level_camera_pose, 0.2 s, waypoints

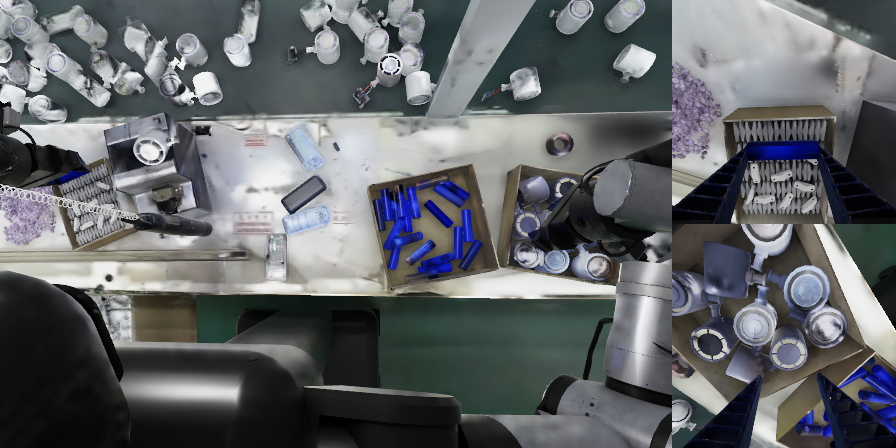R 332 741 74, 3 100 -2, -63 0 -78, 59. L -595 763 181, -7 99 15, 93 1 37, 68. Camera 855, -6 99 10, 100 6 0
R583685269503600498437500422059 L351691295493599515593501537068

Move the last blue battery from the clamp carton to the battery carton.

L359685297494598516594500535027
